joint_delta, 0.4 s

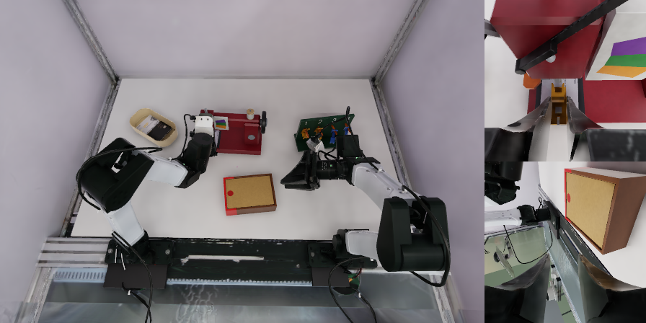R joints 2 73 33 -24 -66 22, 192 -144 136, 15 91 -38, 4 -39 -92, 30. L joints -37 102 36 43 -30 -12, 385 120 70, 94 -6 -34, -6 -100 -1, 14. Camera -147 -22 874, 48 2 -88, 2 -100 -1

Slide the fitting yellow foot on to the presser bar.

R500500500500500500501 L503501507495504501486
